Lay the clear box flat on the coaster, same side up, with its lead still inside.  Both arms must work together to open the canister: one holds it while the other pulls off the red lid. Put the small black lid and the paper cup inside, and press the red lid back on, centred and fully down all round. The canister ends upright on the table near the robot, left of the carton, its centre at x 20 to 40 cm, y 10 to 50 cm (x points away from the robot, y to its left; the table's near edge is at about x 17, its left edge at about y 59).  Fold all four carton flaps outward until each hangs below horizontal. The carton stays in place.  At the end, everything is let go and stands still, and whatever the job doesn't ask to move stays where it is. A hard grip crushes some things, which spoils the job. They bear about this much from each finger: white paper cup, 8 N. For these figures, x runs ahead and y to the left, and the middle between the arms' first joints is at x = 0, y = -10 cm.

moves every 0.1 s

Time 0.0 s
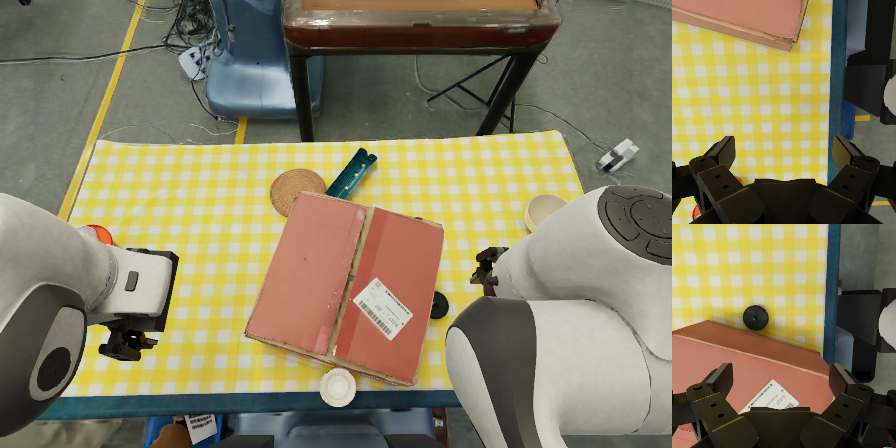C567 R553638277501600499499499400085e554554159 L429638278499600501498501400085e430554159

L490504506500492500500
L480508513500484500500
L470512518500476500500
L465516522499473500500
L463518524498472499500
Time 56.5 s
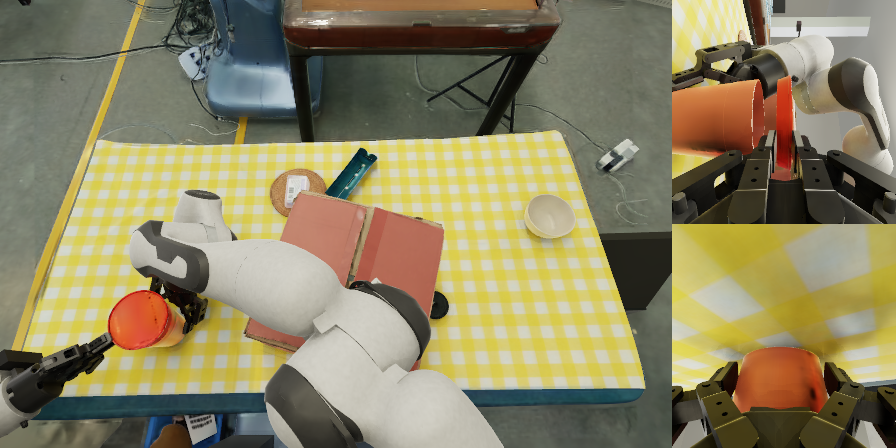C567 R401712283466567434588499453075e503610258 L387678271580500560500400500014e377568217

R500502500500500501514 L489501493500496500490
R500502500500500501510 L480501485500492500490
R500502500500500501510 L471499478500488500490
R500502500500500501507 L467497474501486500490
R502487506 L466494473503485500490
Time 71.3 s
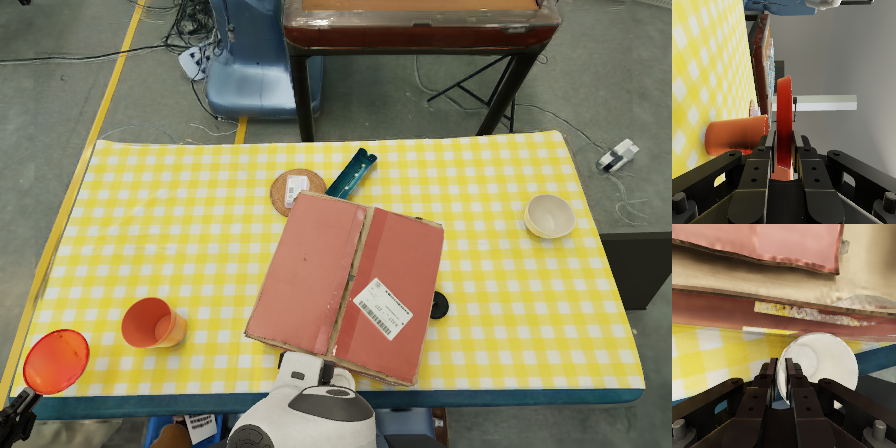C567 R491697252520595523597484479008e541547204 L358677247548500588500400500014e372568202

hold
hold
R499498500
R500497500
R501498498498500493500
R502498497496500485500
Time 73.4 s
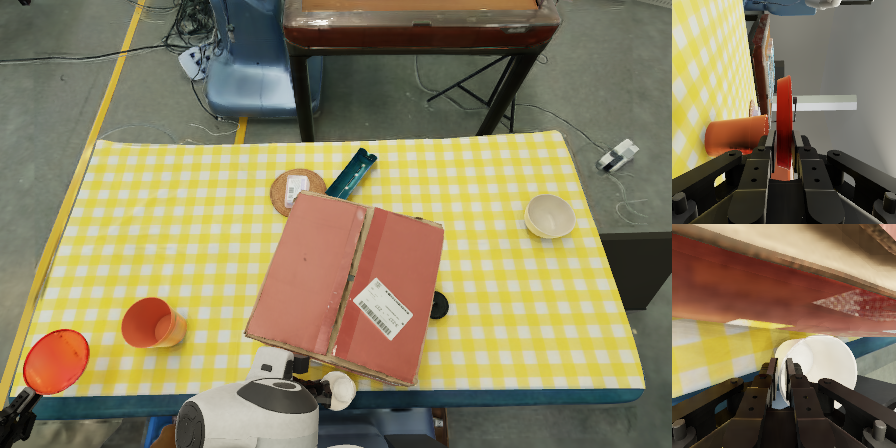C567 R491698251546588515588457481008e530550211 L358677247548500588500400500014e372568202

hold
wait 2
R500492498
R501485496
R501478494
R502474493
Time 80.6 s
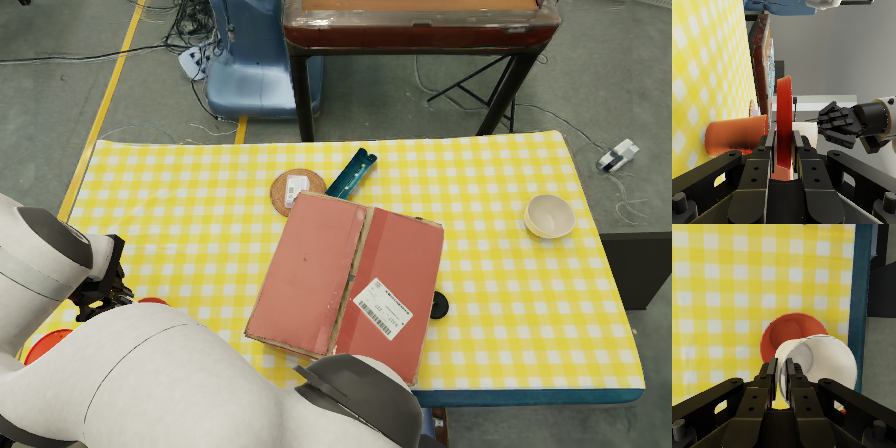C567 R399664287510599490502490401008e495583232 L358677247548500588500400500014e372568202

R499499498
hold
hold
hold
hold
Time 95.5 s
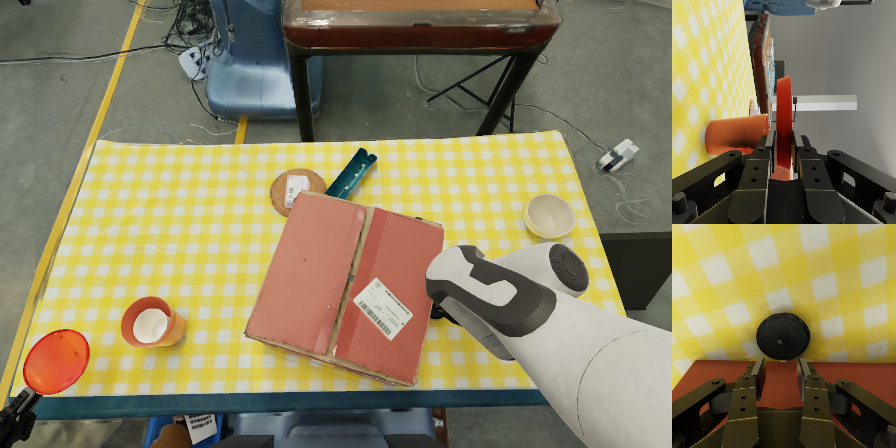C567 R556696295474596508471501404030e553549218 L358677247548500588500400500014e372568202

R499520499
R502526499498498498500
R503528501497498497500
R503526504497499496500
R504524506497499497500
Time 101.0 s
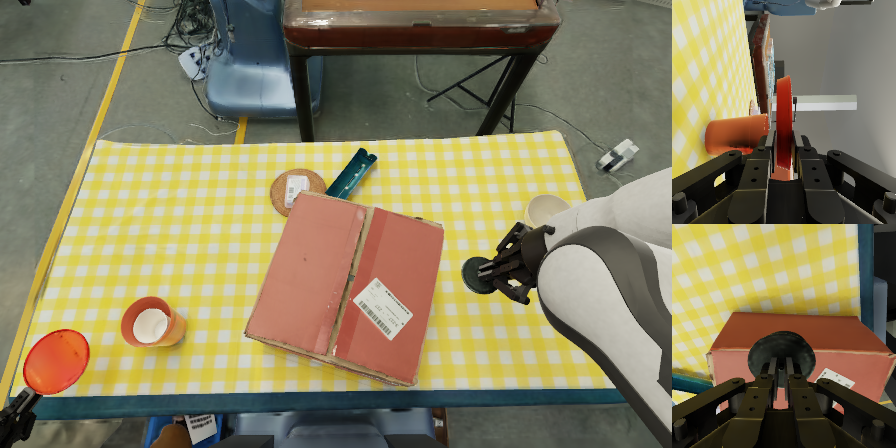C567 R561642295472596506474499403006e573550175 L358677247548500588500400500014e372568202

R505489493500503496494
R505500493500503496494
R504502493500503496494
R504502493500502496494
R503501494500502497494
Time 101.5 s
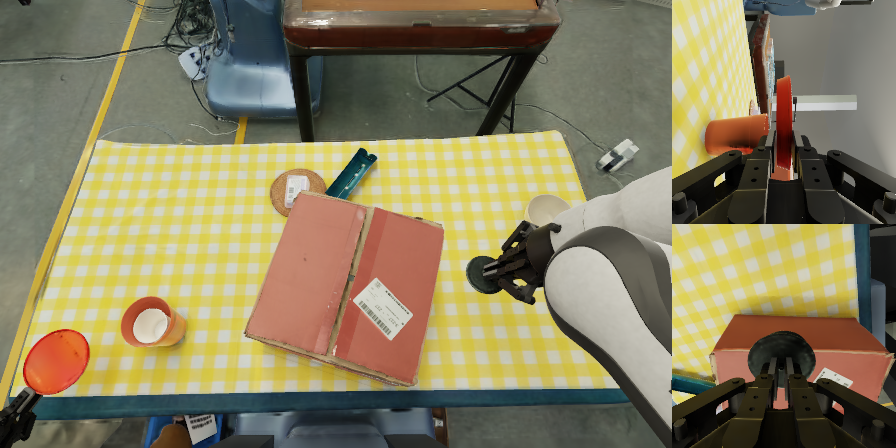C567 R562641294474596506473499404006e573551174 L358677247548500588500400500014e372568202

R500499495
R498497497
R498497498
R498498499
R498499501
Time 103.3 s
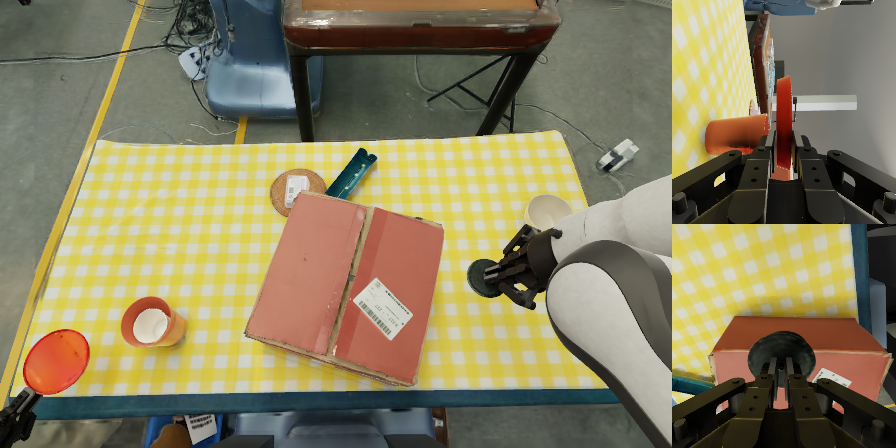C567 R562640292475596507472500404006e574552172 L358677247548500588500400500014e372568202

R490498514500498497494e495494515
R477494528501496495494e490489529
R458490544501494493494e482484546
R434490558501491491494e471481564
R406493568501488490494e459481579
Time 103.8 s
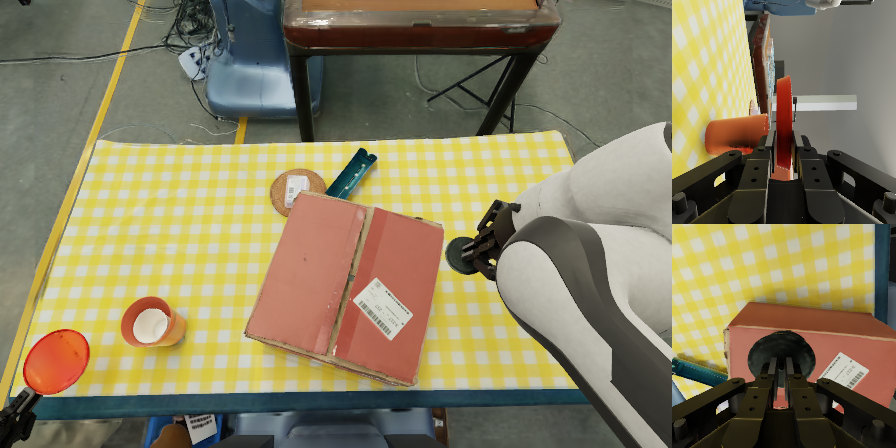C567 R550637304481598510479506402006e571549181 L358677247548500588500400500014e372568202

R375501570501486492494e446485589
R402506551499490495494e454490570
R384515544499488497494e446497571
R361522533499485499494e438505569
R390516522499489501494e452506550
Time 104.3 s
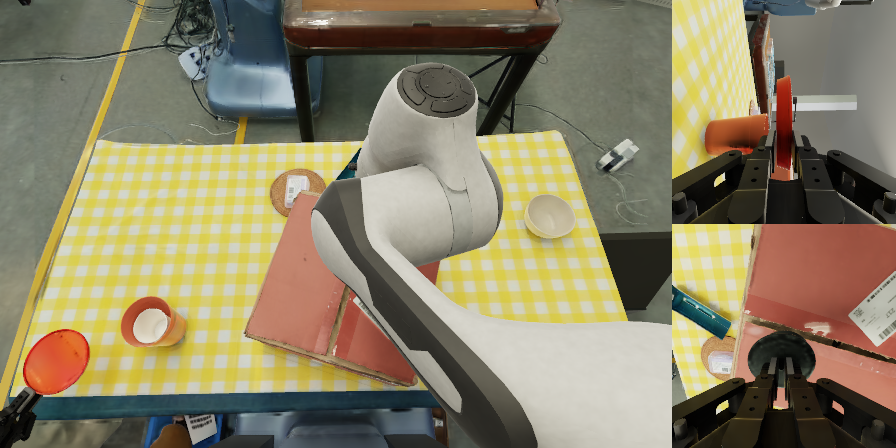C567 R505640320489599510499510401006e553546205 L358677247548500588500400500014e372568202

R361525509498487502494e442513552
R340536491497484504494e434521552
R376528490497488505494e449518539
R359539471495487506494e439526537
R352546454493486507494e434533533
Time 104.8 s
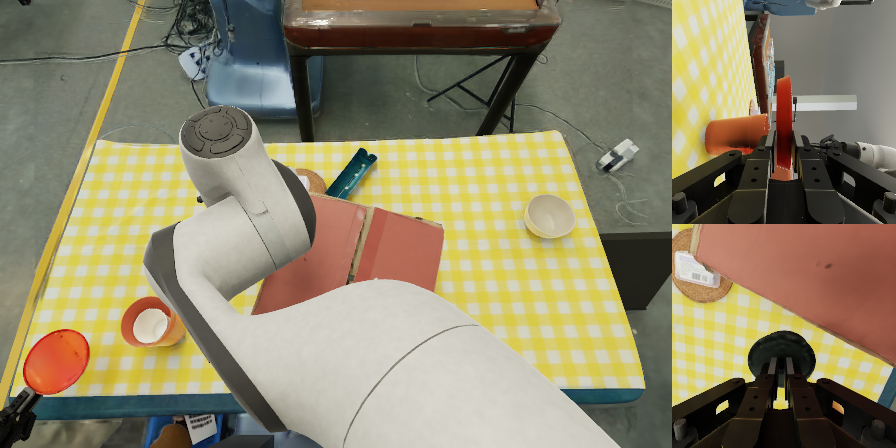C567 R453652313486599507519510402006e532552220 L358677247548500588500400500014e372568202

R390534463493490506494e451526525
R384540448492490507494e448531522
R389541440491491508494e449534518
R392540432490491508494e451535514
R407536434490493507494e456533510
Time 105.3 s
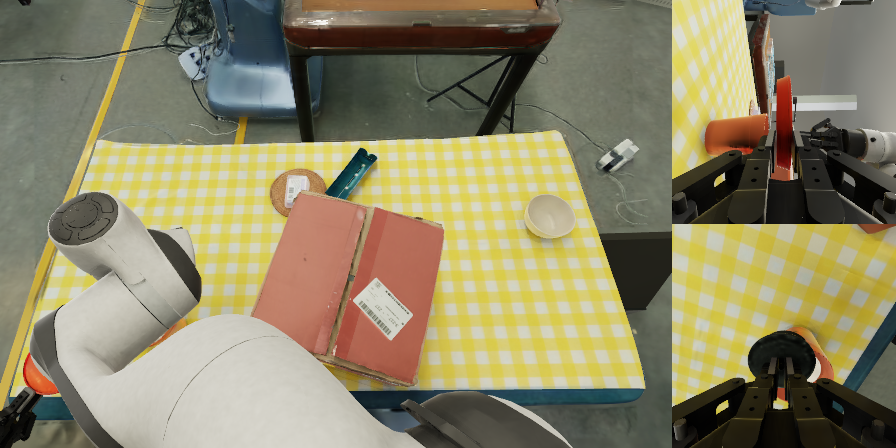C567 R410669288480598498535505407006e513563225 L358677247548500588500400500014e372568202

R434525452491496506494e469526508
R463512477493499505494e483516507
R484501496495502504494
R495494504495503503494
R498492503496503503494
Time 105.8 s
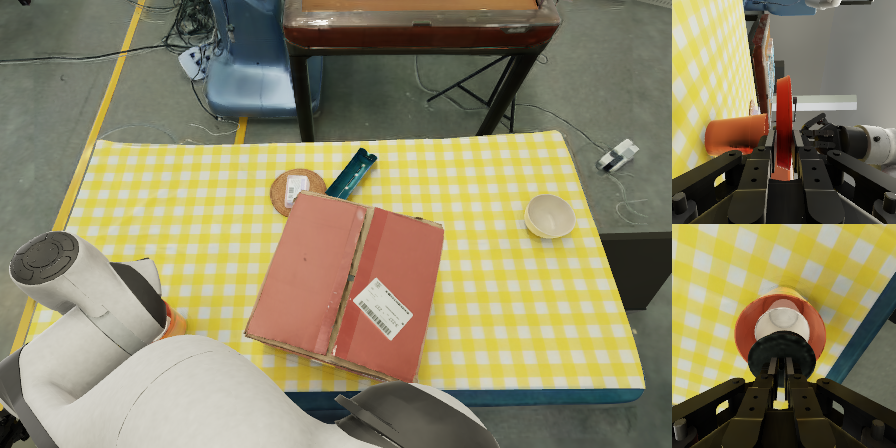C567 R398675279479598494539503408006e505569226 L358677247548500588500400500014e372568202

R498494501495502503494
R499495499495502503494
R499496498496501502494
R500497498497500501494
R500498497
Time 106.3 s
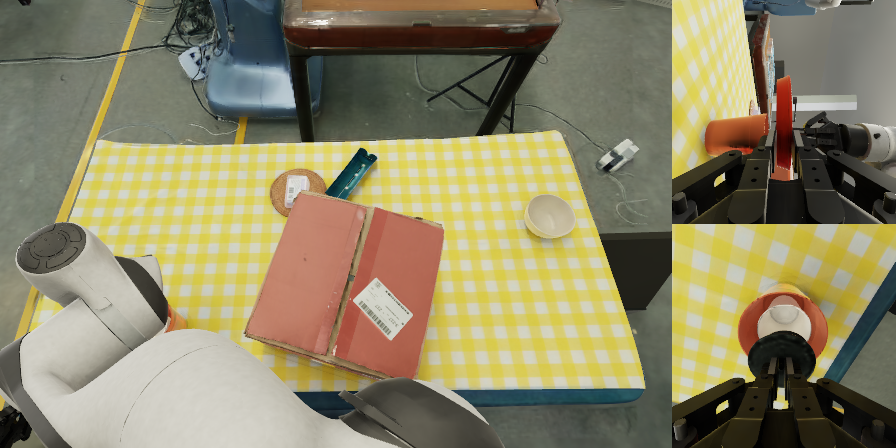C567 R397674280476597492535501406006e506569227 L358677247548500588500400500014e372568202

R500499497
R500499498
hold
hold
hold
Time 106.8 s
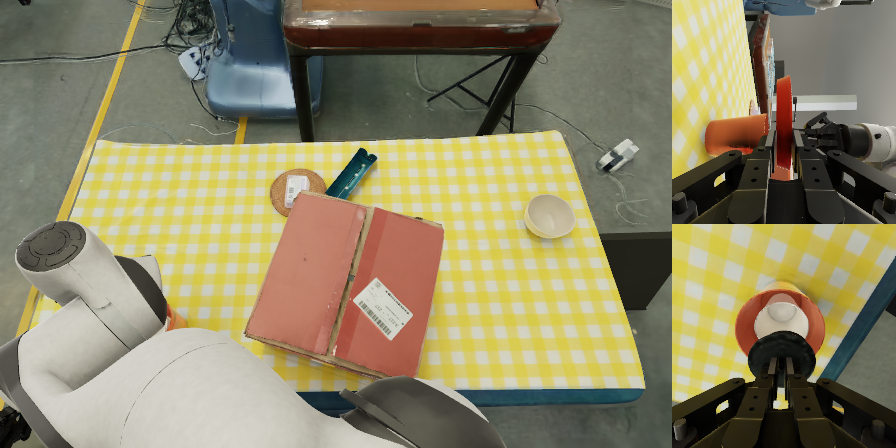C567 R397673279476597490537500407006e506569227 L358677247548500588500400500014e372568202

hold
R502509501
R503519501
R503529501
R502536501
R500539502
R499538502
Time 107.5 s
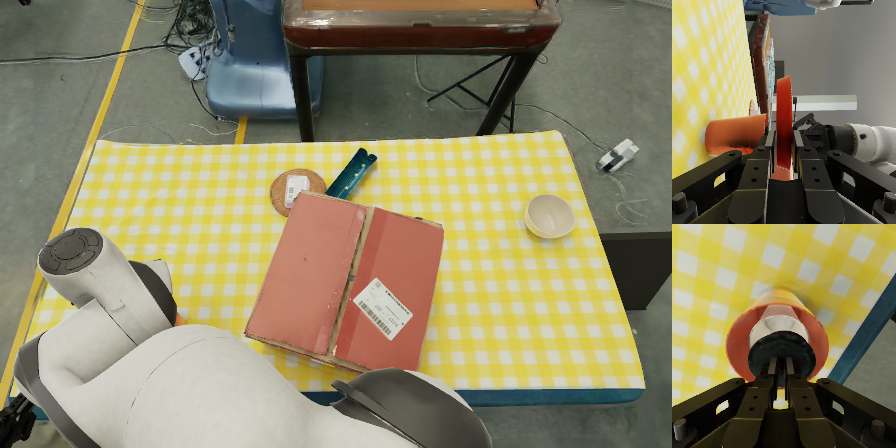C567 R399681279477597489537498407006e504571229 L358677247548500588500400500014e372568202

R498532501
R498526501
R498516501502500502514
R498509501502500502514
R498504501501500502514
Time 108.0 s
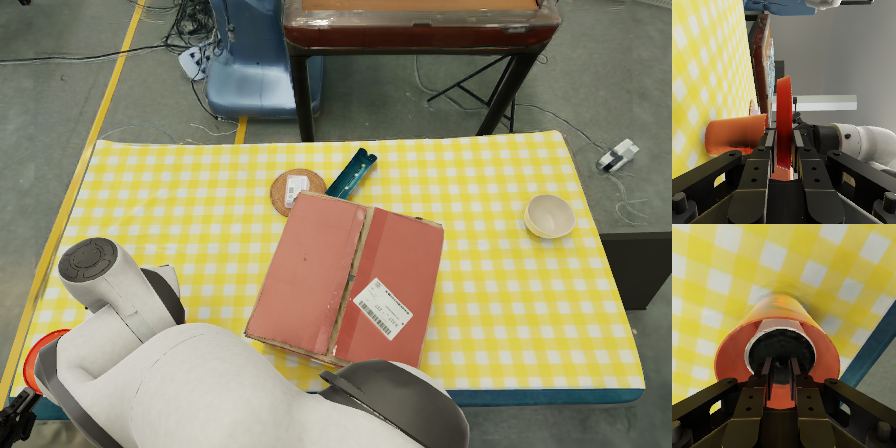C567 R398689279477597489537498407018e502574230 L358677247548500588500400500014e372568202

R499503501501501501505
R500503501
R500504501
R500504500
R500503499
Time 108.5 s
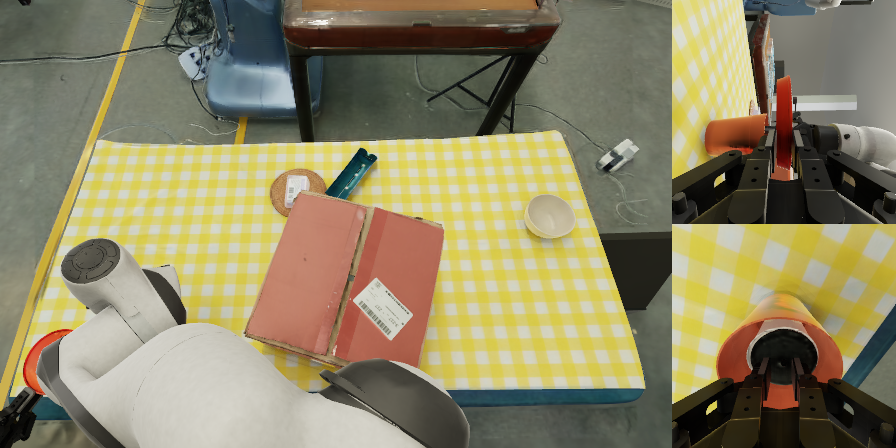C567 R398689280476597490537500407020e502574230 L358677247548500588500400500014e372568202

R500502499
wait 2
R499488500
R499475500
R499463500
R501453499
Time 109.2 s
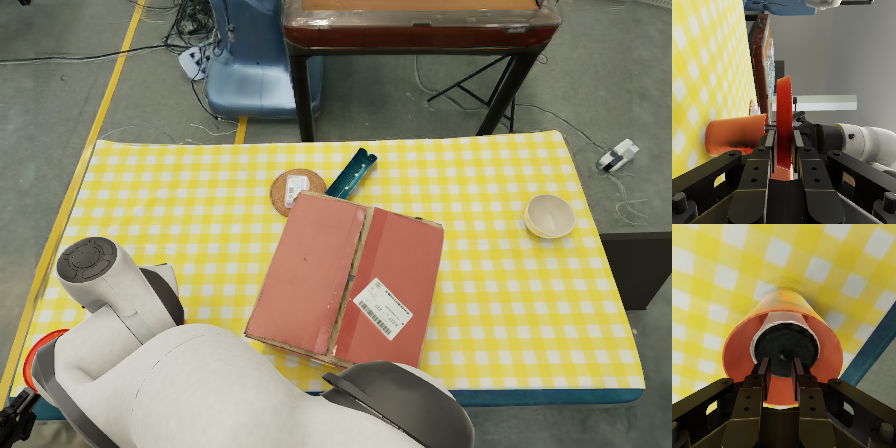C567 R397685280475596491537501407020e503573230 L358677247548500588500400500014e372568202

R503448498
R505448498
R506462499
R507477500
R507490501500501497500
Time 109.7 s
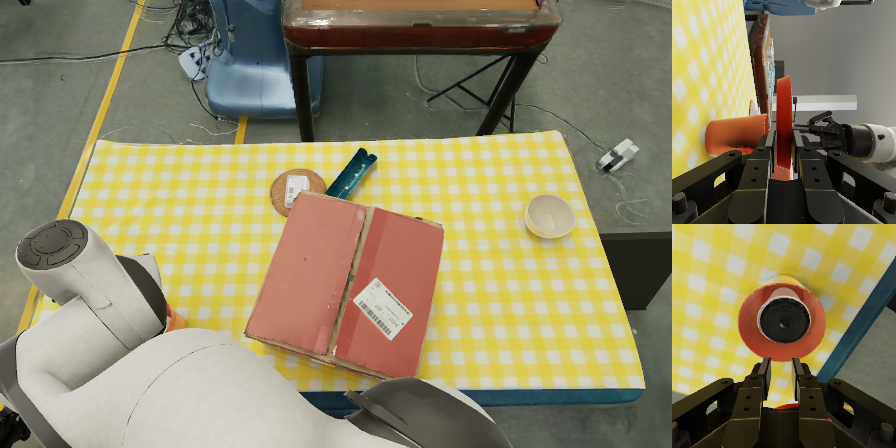C567 R396671279473596490538501407020e507568227 L358677247548500588500400500014e372568202

R507497502500501497500
R507499502500501497500
R506498502500501497500
R504497502
R502497502
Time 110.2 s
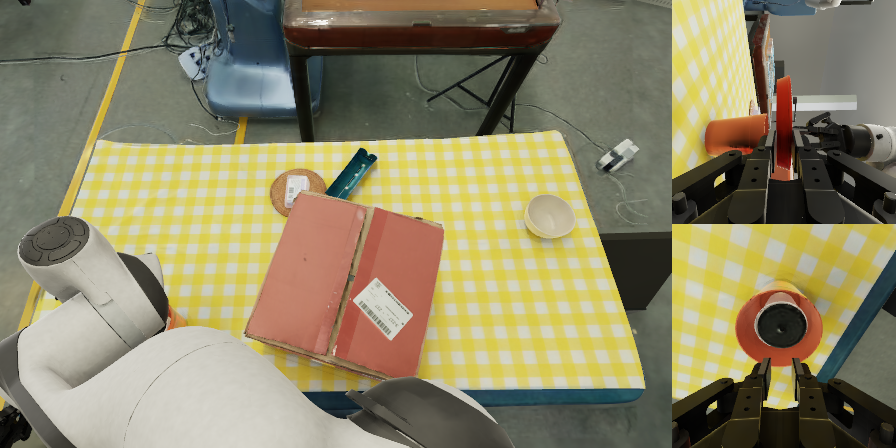C567 R398672279475596489537499407020e507568227 L358677247548500588500400500014e372568202

R501496501
R500497500
hold
hold
hold
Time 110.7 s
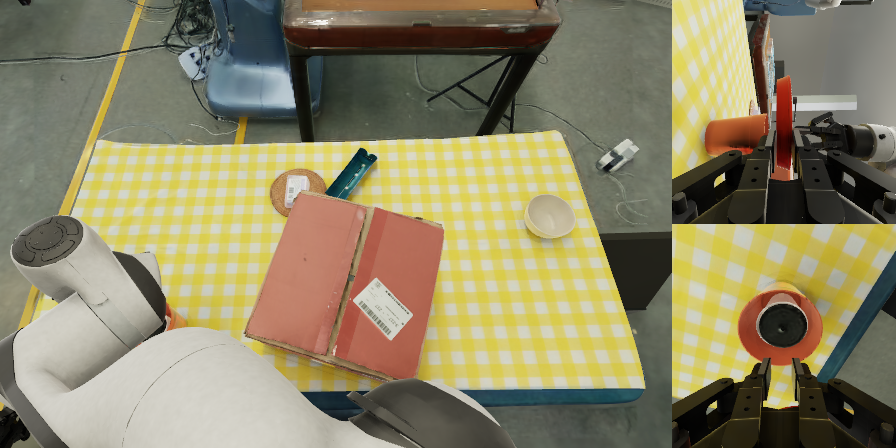C567 R398671279476597490537500407020e507567227 L358677247548500588500400500014e372568202

hold
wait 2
R511492505500500500540
R522482508500500500540
R532473511500500500540
R531475508500499501540
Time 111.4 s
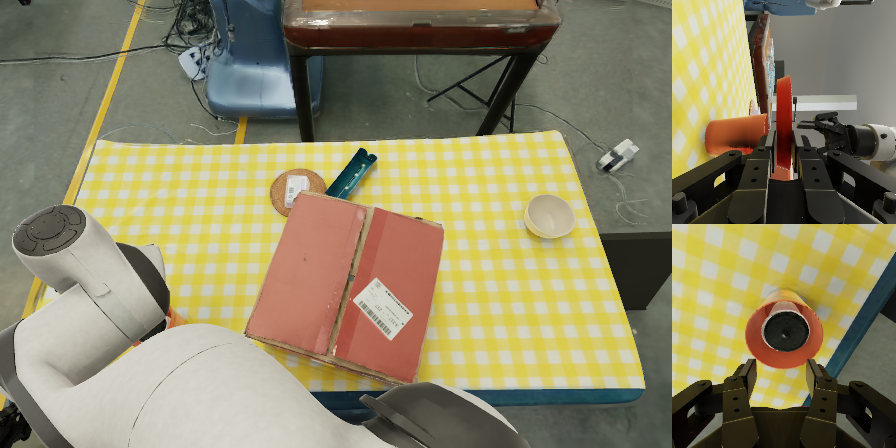C567 R402666283477597491535500406051e509565226 L358677247548500588500400500014e372568202

R535474507500498501540
R537475506500497501528
R540474507500497501516
R532480505500497501500
R535481506498495500500
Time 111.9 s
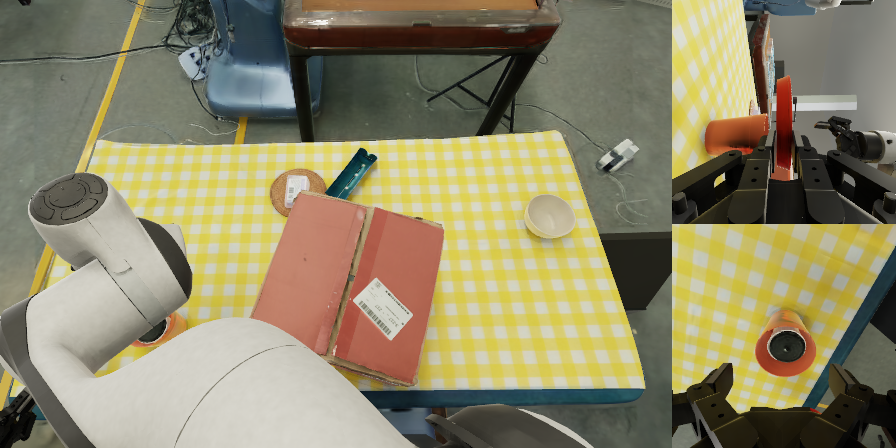C567 R414656287478597492534500406085e518559223 L358677247548500588500400500014e372568202

R538483506497493499500
R538485508497493499500
R541488510494488496500
R544490510491483493500
R545494512489480491500
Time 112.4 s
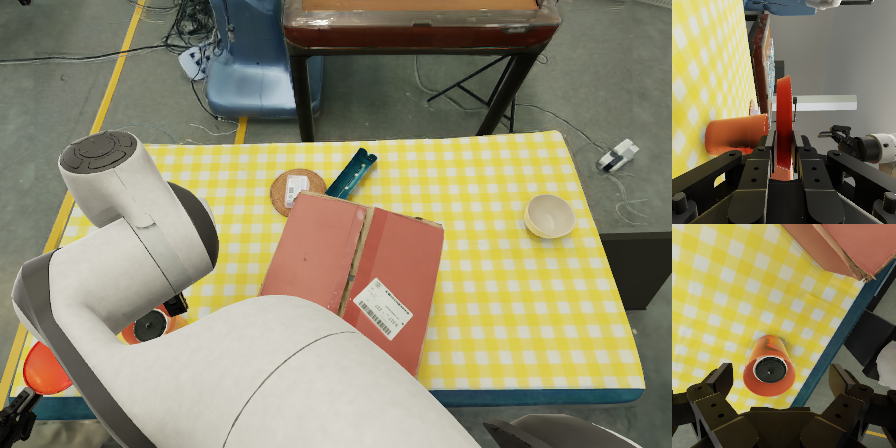C567 R430651290487598482544490411085e523557223 L358677247548500588500400500014e372568202

R542496517488478490500
R525500515492483494500
R522504517491483494500
R524507517490481493500
R517507514492484495500
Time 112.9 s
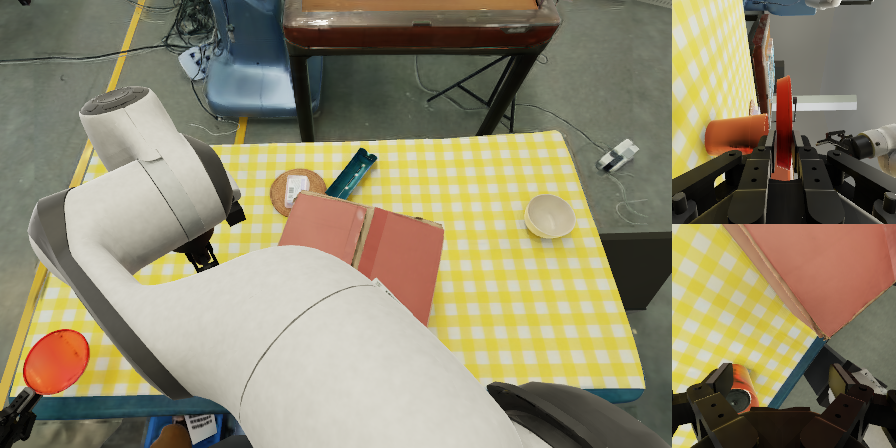C567 R446649294505595470557473422085e522559229 L358677247548500588500400500014e372568202

R521506518491483494500
R526505519489481493500
R519504515491484495500
R521505518492485496500
R526505519493484495500
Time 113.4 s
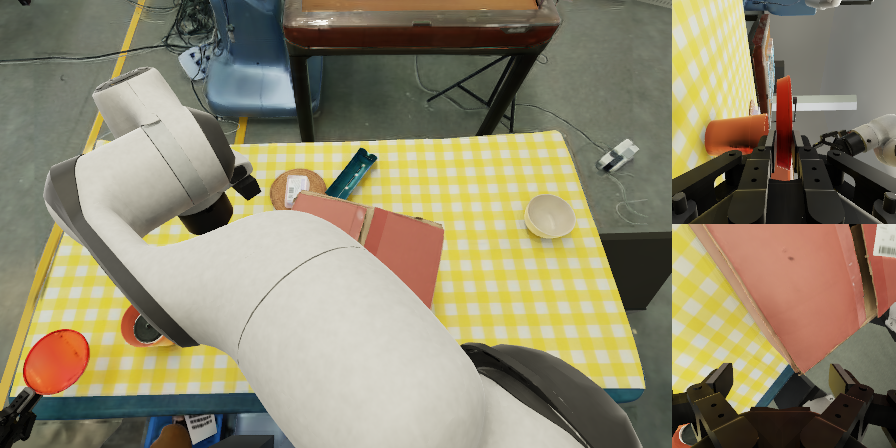C567 R457649299522591464564459435085e519564235 L358677247548500588500400500014e372568202

R530504519493484495500
R533504520493484495500 L507500507500503500490
R535505521493485495500 L515500513500507500490
R537505521493485494500 L522501519500510500490
R526506516494487496500 L521501516499509500490
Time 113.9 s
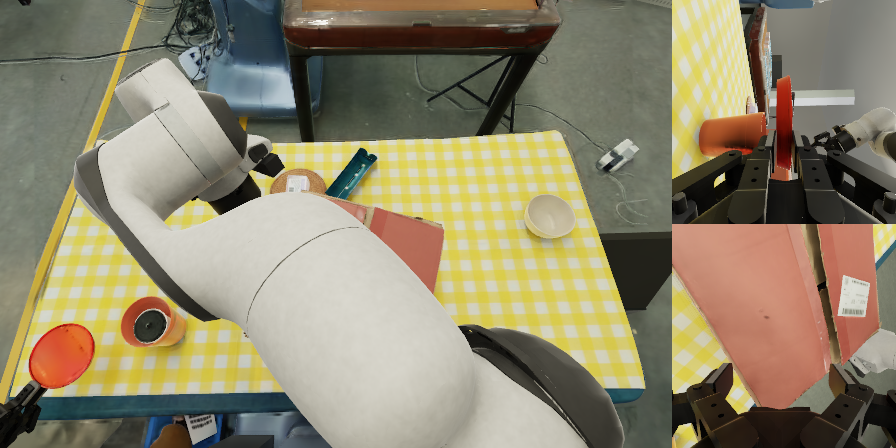C567 R473648306539585464566447447085e519567238 L361676251552498586500400498014e373568203

R526506515494487496500 L524502516498510500490
R529506516494486496500 L526503515498511500490
R535506518493485495500 L529504516497512501490
R527507515494488497500 L525504512497510501490
R529508514493488497500 L526504513497511501490
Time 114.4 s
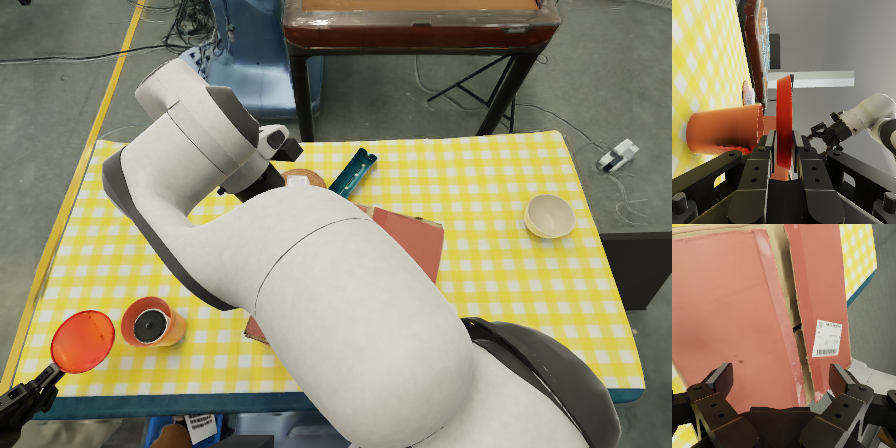C567 R485647311551580467566439456085e519567239 L367676257560498580499400497014e373568207

R532508514493487496500 L528503513497511501490
R538508515492485494500 L530502515497512501490
R529509511493488496500 L526502512497510501490
R530510511492488496500 L527502513497511501490
R532510512492487496500 L528502513497511501490
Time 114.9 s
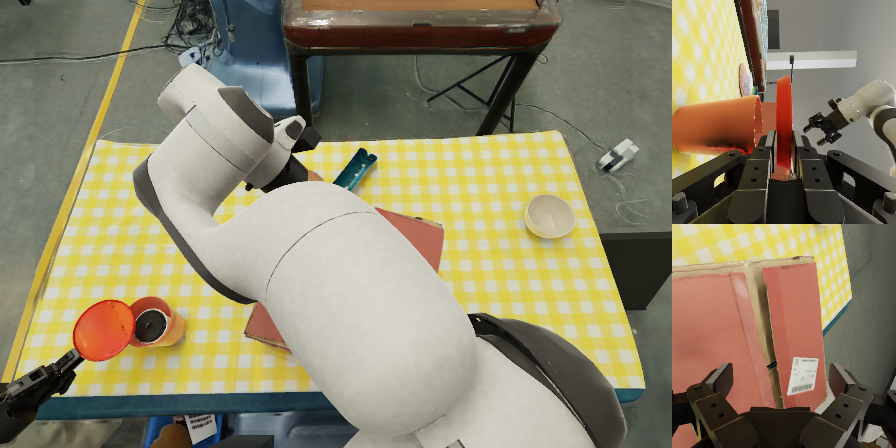C567 R499646317562573472564432464085e519568240 L374677264568497573499400497014e374569212

R534510512492487495500 L528502513496512501490
R528510510493489497500 L524502511496510501490
R523511508493489498500 L523502510496510501490
R519512507493490499500 L521502509496509501490
R516513507494490500500 L520502508496509501490
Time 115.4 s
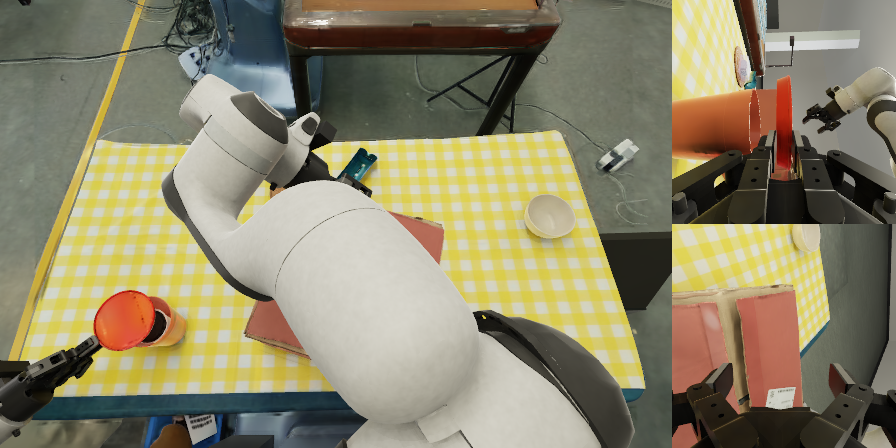C567 R511646322573564476559424473085e520568241 L382677270576497565499400496014e376569216

R512513506494491501500 L516502506496508501490
R507516504495493503500 L512504502496506501490
R503518502495494504500 L508506499496505501490
R501519501495494504500 L505508498496504500490
R501520501495494504500 L504509497496503500490
